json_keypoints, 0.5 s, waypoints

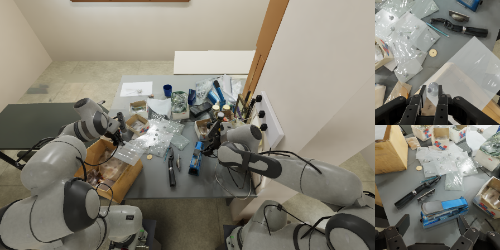R 415 -82 279, 29 53 -79, 87 -50 -1, 88. L 414 398 275, 8 -21 -97, -91 -41 2, 25. Camera -127 -9 1127, 63 3 -77, 6 -100 0
{"right": {"points": [379.7, -146.0, 374.0, 368.5, -55.2, 279.5, 461.8, -109.2, 278.0]}, "left": {"points": [404.8, 423.0, 391.5, 393.6, 388.5, 275.0, 434.3, 406.8, 274.2]}}

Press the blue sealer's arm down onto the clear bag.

{"right": {"points": [379.8, -146.1, 374.0, 368.4, -55.4, 279.4, 462.1, -109.5, 278.0]}, "left": {"points": [363.2, 528.5, 385.2, 360.6, 504.5, 267.2, 379.6, 511.3, 267.1]}}
